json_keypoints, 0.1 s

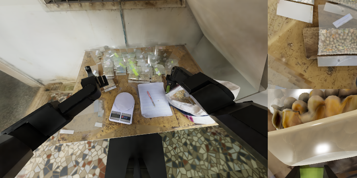R 625 -284 13, -11 4 -99, -34 -94 0, 24. L 537 274 155, 49 22 -85, 42 -91 0, 99. Base. Camera 216 22 642, 51 0 -86, 1 -100 0
{"right": {"points": [637.7, -288.6, 132.0, 632.2, -263.3, 12.7, 617.0, -305.1, 12.8]}, "left": {"points": [479.0, 247.1, 256.4, 562.5, 219.7, 155.2, 512.0, 327.9, 154.6]}, "base": [0.0, 0.0, 0.000]}

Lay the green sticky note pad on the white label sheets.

{"right": {"points": [629.6, -284.0, 134.6, 616.9, -269.9, 15.7, 610.3, -288.7, 15.8]}, "left": {"points": [478.9, 247.1, 256.3, 562.7, 219.4, 155.2, 511.9, 328.2, 154.7]}}
